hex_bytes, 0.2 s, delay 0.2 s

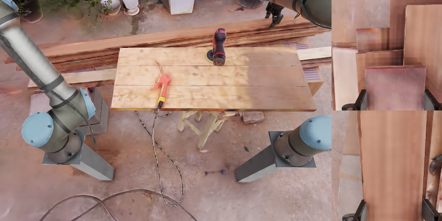R 609 899 1046, 0 100 -1, 16 -1 -99, 73. L -813 899 825, 0 100 0, -15 0 99, 73. Camera 1595, -2 89 45, 100 2 0

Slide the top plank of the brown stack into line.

6B48188097FD8008204629498E1807801801828481
